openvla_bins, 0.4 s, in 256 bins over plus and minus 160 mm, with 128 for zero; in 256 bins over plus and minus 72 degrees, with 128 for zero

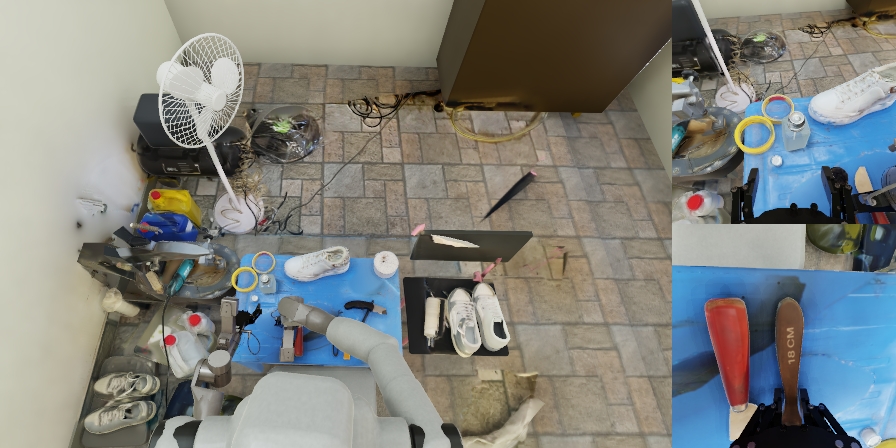R -188 382 1361, -20 43 88, -98 -11 -16, 19. L -299 274 1219, 11 -46 88, 99 12 -6, 70. Camera 1410, 1 -45 -89

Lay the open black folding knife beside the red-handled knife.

129 129 130 128 127 129 106 128 128 128 128 128 128 255
